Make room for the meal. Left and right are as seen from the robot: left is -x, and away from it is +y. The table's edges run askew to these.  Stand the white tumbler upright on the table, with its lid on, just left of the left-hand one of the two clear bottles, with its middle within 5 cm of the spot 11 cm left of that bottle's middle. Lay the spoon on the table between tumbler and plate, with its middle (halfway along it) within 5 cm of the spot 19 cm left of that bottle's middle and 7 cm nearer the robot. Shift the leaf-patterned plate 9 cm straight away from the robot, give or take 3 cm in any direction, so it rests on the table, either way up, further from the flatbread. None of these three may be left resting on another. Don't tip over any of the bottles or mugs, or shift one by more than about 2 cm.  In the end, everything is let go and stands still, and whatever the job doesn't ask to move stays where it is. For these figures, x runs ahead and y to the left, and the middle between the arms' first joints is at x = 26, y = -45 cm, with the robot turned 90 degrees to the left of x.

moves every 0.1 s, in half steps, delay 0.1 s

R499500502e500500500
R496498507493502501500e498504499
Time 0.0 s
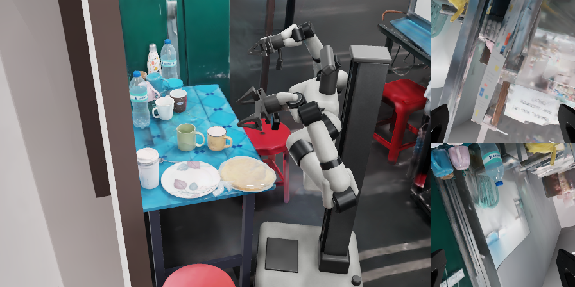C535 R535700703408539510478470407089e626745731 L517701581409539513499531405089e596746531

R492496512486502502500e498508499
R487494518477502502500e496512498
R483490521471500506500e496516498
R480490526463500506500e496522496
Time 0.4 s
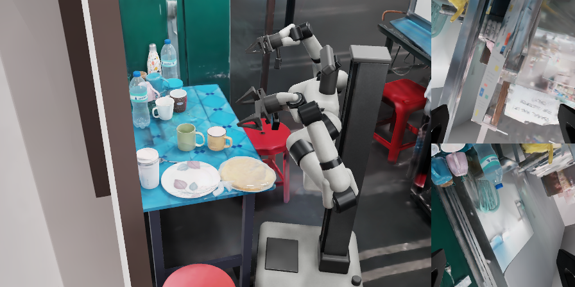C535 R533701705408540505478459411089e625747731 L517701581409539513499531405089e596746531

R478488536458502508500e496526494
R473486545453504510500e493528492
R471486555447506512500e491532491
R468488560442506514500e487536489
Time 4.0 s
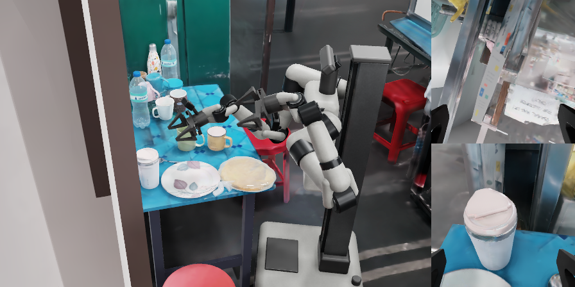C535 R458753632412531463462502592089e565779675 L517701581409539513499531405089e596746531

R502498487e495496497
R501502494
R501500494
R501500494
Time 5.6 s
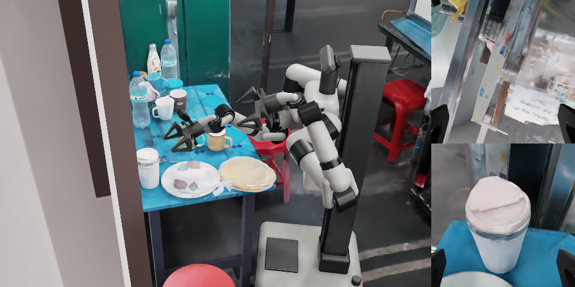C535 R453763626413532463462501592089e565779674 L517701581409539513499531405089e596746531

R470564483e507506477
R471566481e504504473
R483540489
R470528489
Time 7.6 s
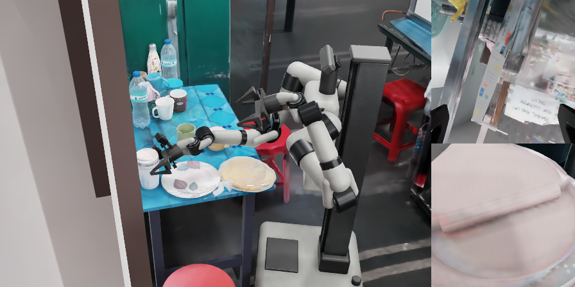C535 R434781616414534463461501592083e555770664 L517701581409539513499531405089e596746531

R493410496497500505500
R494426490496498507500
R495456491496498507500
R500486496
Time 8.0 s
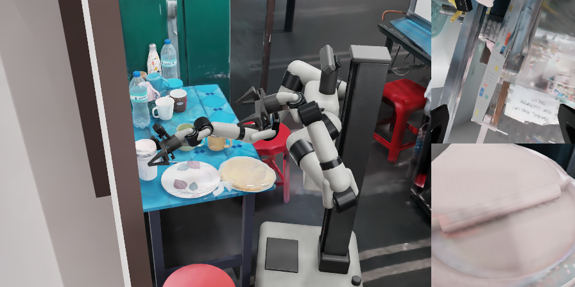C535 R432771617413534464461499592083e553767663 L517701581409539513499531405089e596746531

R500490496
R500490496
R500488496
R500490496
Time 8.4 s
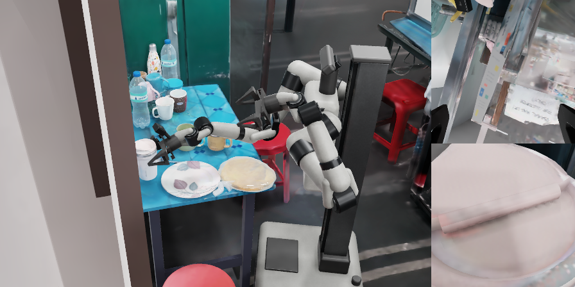C535 R432771617413534464461499592083e553767663 L517701581409539513499531405089e596746531

R499492497
R500496500
R501496498
hold
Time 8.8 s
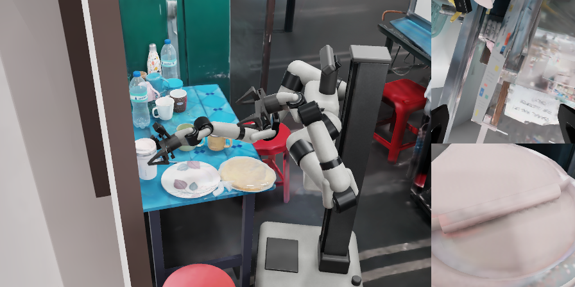C535 R432770617413533463461500592083e553767663 L517701581409539513499531405089e596746531

hold
hold
R494500522499502497500
R490502544
R482500567500504500500
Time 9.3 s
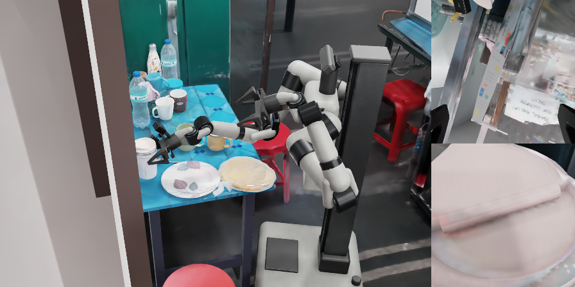C535 R432769618413533463461501592083e553768664 L517701581409539513499531405089e596746531

R483502576
R483502572502504501500
R483498572
R482496569502504501500
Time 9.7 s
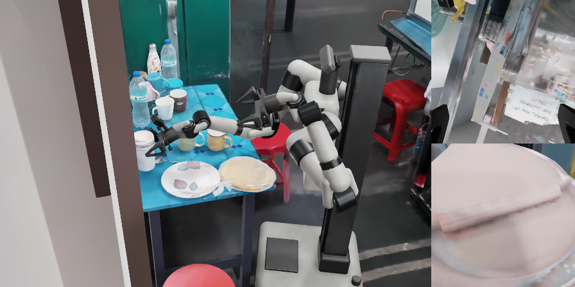C535 R429771633412533466464501593083e552768669 L517701581409539513499531405089e596746531

R480494573
R488494547
R489496546502502501500
R485502557
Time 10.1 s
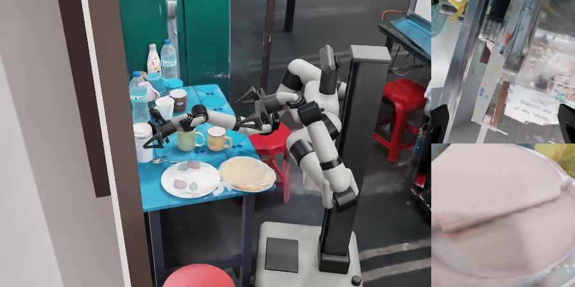C535 R426770645411533468467501594083e552767674 L517701581409539513499531405089e596746531

R481498575500504500500
R486504556
R489506546
R486504551501500498500
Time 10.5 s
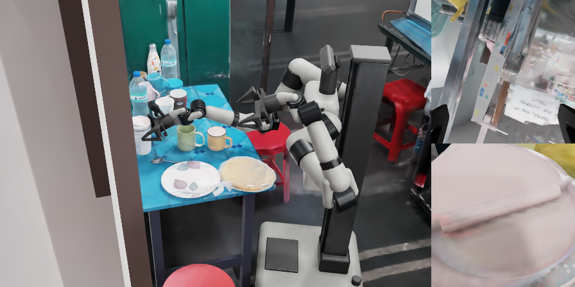C535 R423769656410532470469501595083e551766678 L517701581409539513499531405089e596746531

R480500577502506501500
R487502558
R489502546
R485506553501500498500
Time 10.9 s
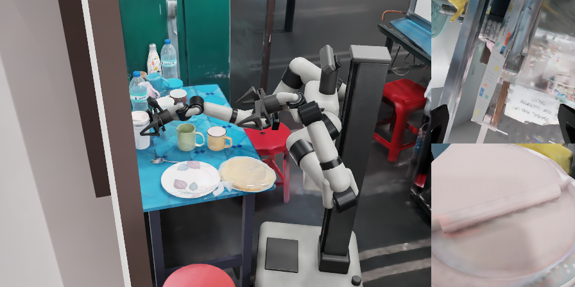C535 R420770668409532473472501596083e550764681 L517701581409539513499531405089e596746531

R480496577501504498500
R489502559
R488500547503502499500
R484500555502502501500
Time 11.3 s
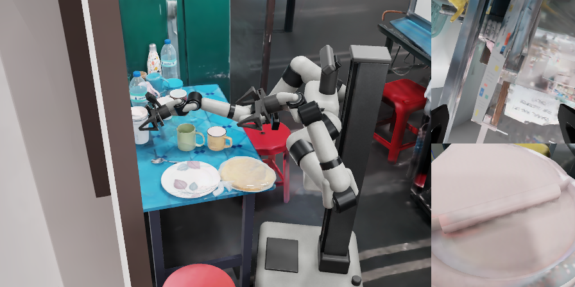C535 R417771679409533474473501596083e548760685 L517701581409539513499531405089e596746531

R481496575
R490500557
R491512540503502499500
R491526531
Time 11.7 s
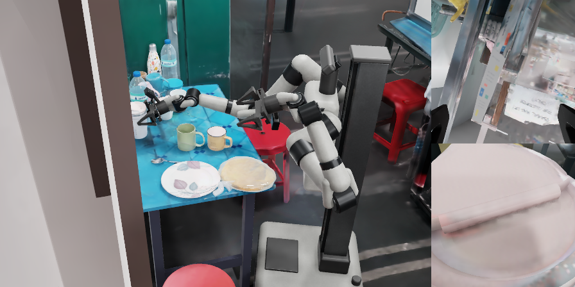C535 R415771689409532476474501597083e546756688 L517701581409539513499531405089e596746531

R493528532501502498500
R496518527
R496516512
R497512505
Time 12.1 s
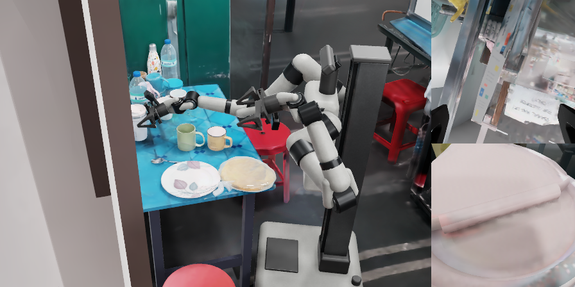C535 R414777694409533476475502597083e545754688 L517701581409539513499531405089e596746531

R499516502
R500520500
R499518502
R499512502
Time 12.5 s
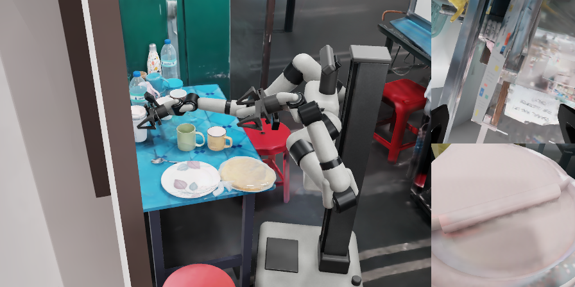C535 R414779694408532476475501597083e545753688 L517701581409539513499531405089e596746531

R500508500
R498510499
R498510499
R500506500501500498514
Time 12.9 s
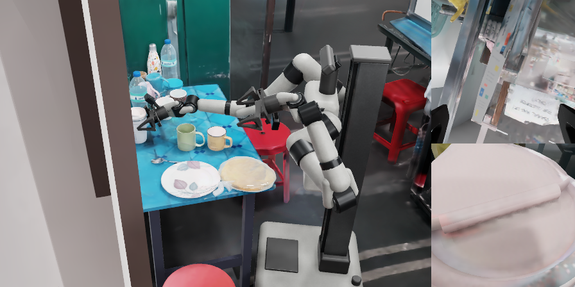C535 R413781694408532476475501597083e544752688 L517701581409539513499531405089e596746531

R502506501501500498508
R502508501501500498506
R502508501
R502510501
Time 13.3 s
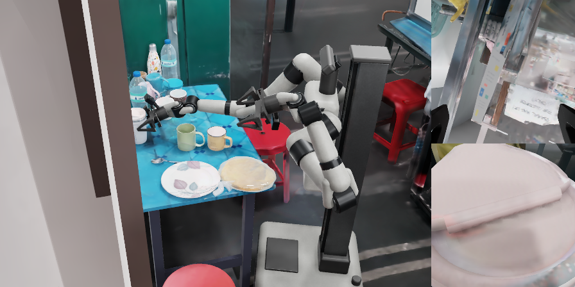C535 R413781694408531476475501597089e544752687 L517701581409539513499531405089e596746531

R503510504
R501504503
R502504501
R502504501
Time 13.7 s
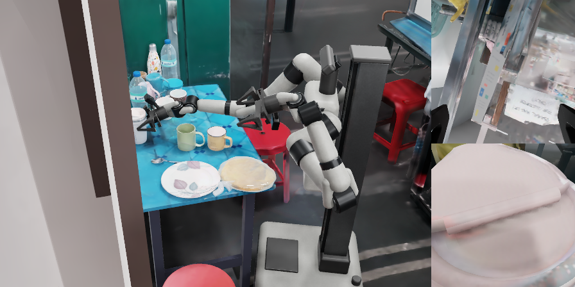C535 R413781694408531477475500597089e545753688 L517701581409539513499531405089e596746531

R502504501
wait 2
R518492504
R536482509
R556478517
R566488524
R549496518
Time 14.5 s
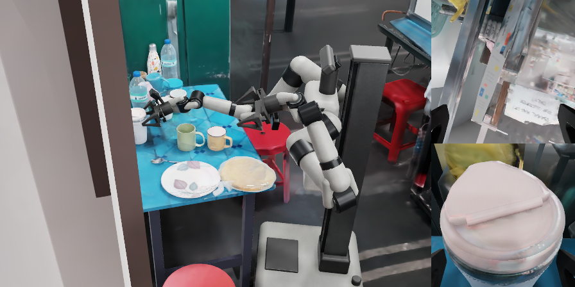C535 R420775696408531476475499597089e551762691 L517701581409539513499531405089e596746531

R548494497499502493500
R557484479500502491500
R544480479500502496500
R525500468501506489494
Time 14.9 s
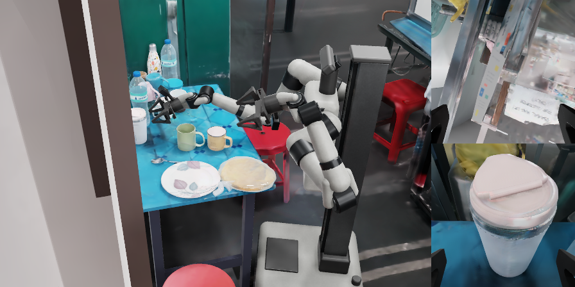C535 R430771695409534477475500597089e558769693 L517701581409539513499531405089e596746531

R518514442503508481494
R517504421503506481488
R514494422503506486488
R513494433503508484488
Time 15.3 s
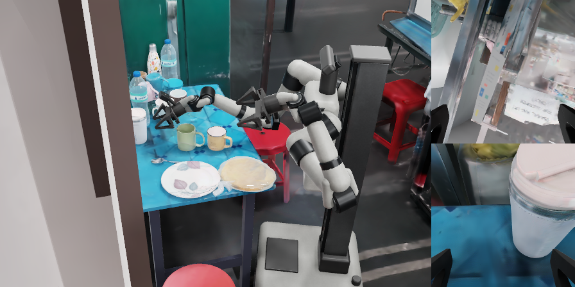C535 R435774684413546481480502598076e558771689 L517701581409539513499531405089e596746531

R513496428503508484488
R512494426503508484488
R517500426503508481488
R515502429503508481490
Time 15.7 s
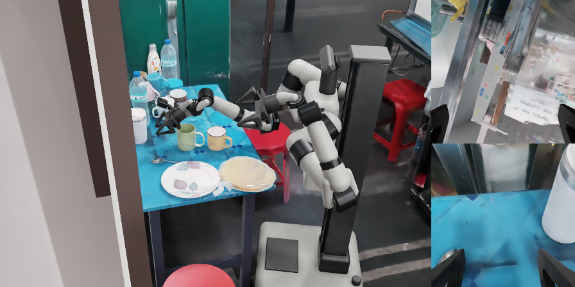C535 R438775670419558487486502599056e554769680 L517701581409539513499531405089e596746531

R520522436504510478488
R528536443503512475488
R525530454501508480492
R523538467499508479488
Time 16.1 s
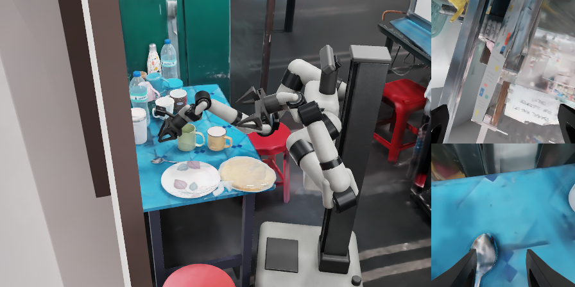C535 R442778658428569494492501600038e551766669 L517701581409539513499531405089e596746531

R523542480501510480491
R524540478500508482500
R520532487501506485500
R512522493501504489500e503498468
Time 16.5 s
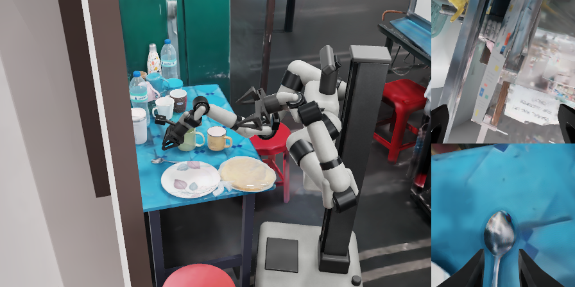C535 R446784654436576497497502600027e551766662 L517701581409539513499531405089e596746531

R511518496502506492495e504498469
R512518486497504492495
R511518487499502493500
R511518492499502493500
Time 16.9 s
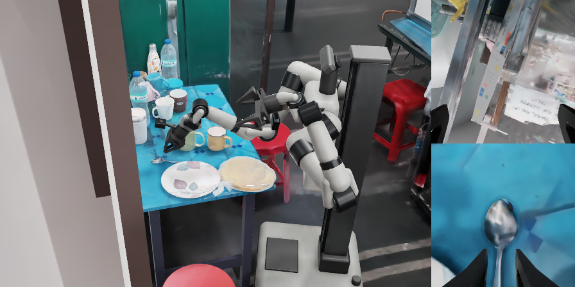C535 R448788653440580500500501600022e551765657 L517701581409539513499531405089e596746531

R512518493500504491500
R511518492500504491500
R509514495501504494500
R506510501
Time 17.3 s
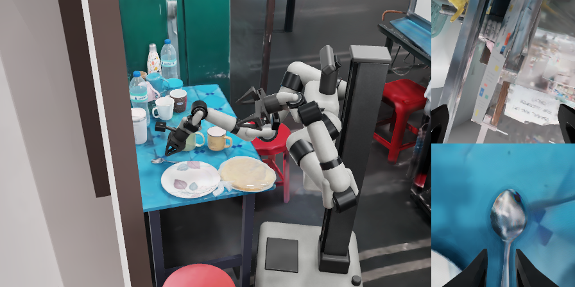C535 R449790651443582500501501600022e551764655 L517701581409539513499531405089e596746531

R504508502
R504506502
R504504502
R503504504
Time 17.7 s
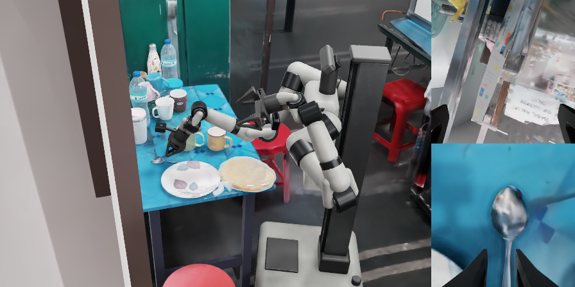C535 R450791651444583500502501600022e551764654 L517701581409539513499531405089e596746531

R503502504
hold
hold
hold
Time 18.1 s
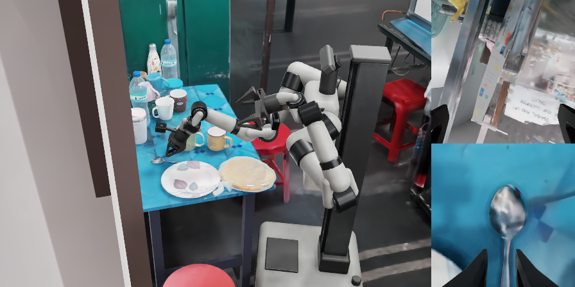C535 R450791651445583501503501600022e551764654 L517701581409539513499531405089e596746531

R499508502
R498512504500498500500
R496516504
R496516504
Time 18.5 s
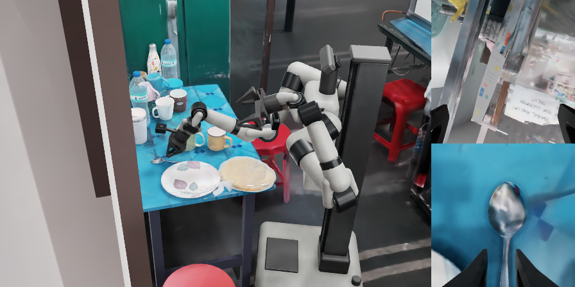C535 R450793652446584501503500600022e551764654 L517701581409539513499531405089e596746531

R496516503499496502500
R495512502
R495512502e501502498
R496512494e502500492
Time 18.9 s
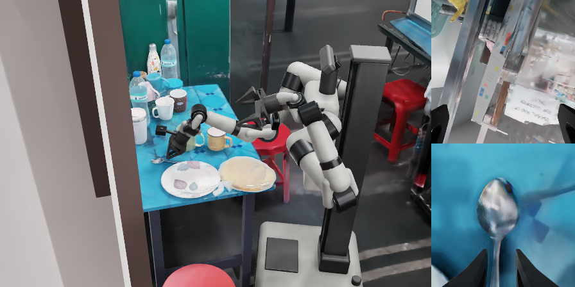C535 R450796653446584502502499600022e551765656 L517701581409539513499531405089e596746531

R497510492
R498512490
R496512494
R498510495
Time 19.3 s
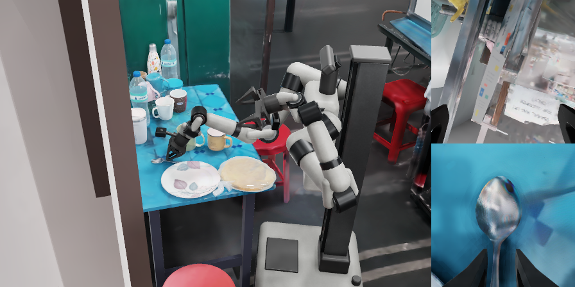C535 R450798653445584502502499600022e552766655 L517701581409539513499531405089e596746531

R500510496
R499510497
R497508496
R497508496
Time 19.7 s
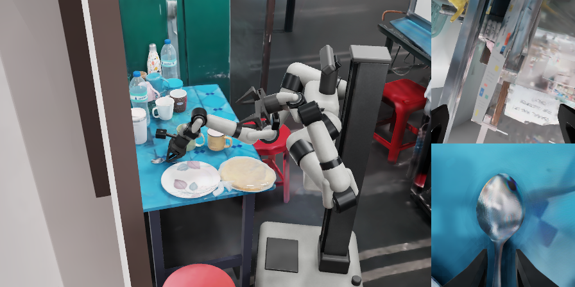C535 R450800653445584501502500600022e552766655 L517701581409539513499531405089e596746531

R499508497
R498508499
R499510497
R498510499
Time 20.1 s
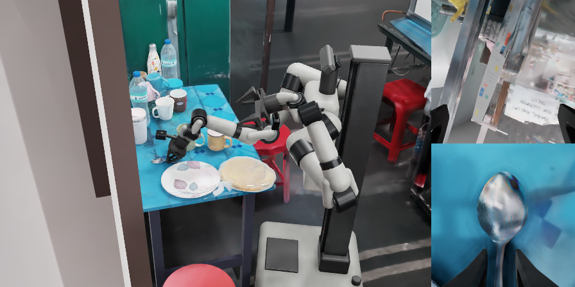C535 R450801653445584501502500600022e553767655 L517701581409539513499531405089e596746531

R498510499
R498510499
R500500500
hold
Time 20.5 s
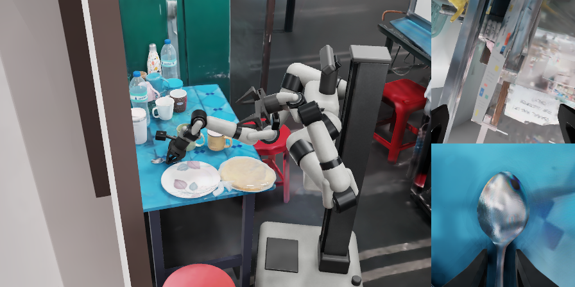C535 R449801652445583501502500600022e553767655 L517701581409539513499531405089e596746531

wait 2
R498502499500500500495
R498502499500500500495
R499500502500500500490
R500500500500500500491
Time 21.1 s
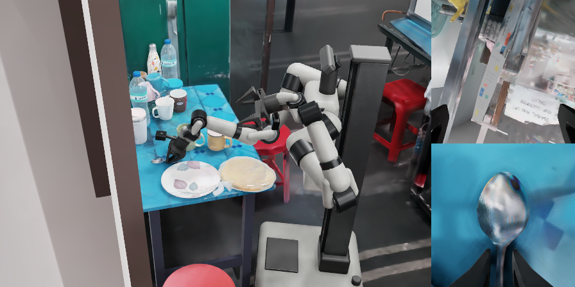C535 R449801652445583501502500600015e553767655 L517701581409539513499531405089e596746531

R499500502500500500493
R499500502500500500495
R499500502500500500495
R500502500500500500495
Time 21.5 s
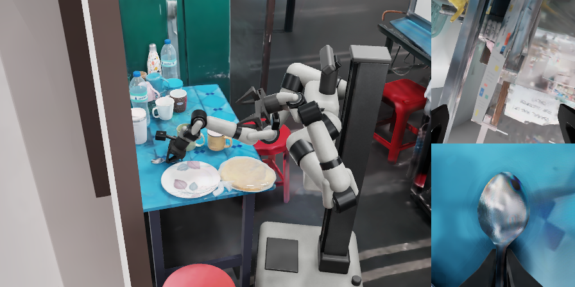C535 R449801652445583501502500600008e553767655 L517701581409539513499531405089e596746531

R496500504500500500505
R491496509
R480494514
R468488515
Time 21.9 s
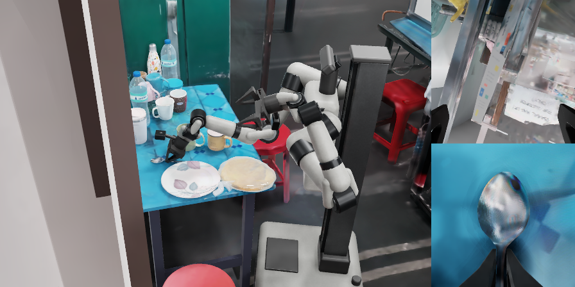C535 R448801654445584501502500600008e551765656 L517701581409539513499531405089e596746531

R459472515
R456458512
R456440507
R458430499
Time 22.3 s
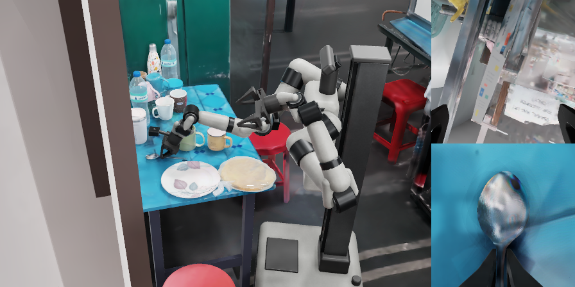C535 R442799659447585502503500600008e546758658 L517701581409539513499531405089e596746531

R471448490
R486472488
R496492489
R499500493
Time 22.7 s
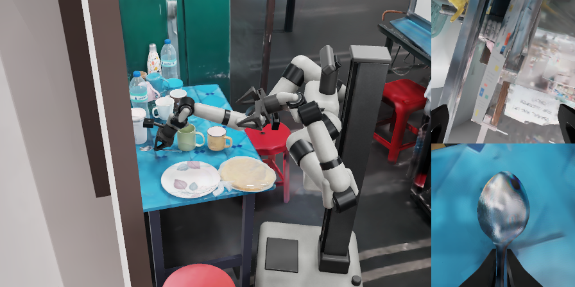C535 R437790659445584501502500600008e542751658 L517701581409539513499531405089e596746531

R499498493
R498498495
R498498495
R500498496
R499498497
hold
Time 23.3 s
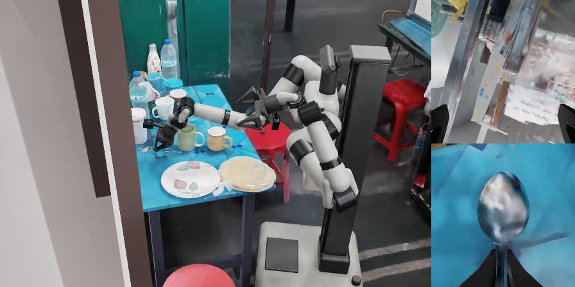C535 R437791658445584501502500600008e542751658 L517701581409539513499531405089e596746531

hold
hold
R491498509502504505500
R484498519502508510500
R476502535502514514500
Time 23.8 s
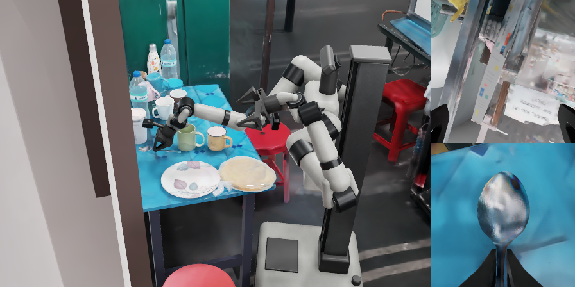C535 R436790658443582501502500600008e542751658 L517701581409539513499531405089e596746531

R471506550504520520500
R468508556505522522500
R471510546502518519500
R482508531502512510500
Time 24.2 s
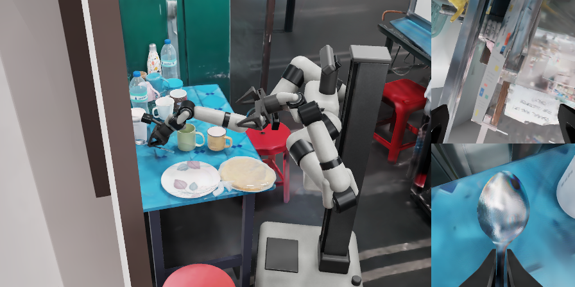C535 R429790668432572510515501599008e542752658 L517701581409539513499531405089e596746531

R490518520502508505500
R488516516503508508500
R492524516502508505500
R498524513
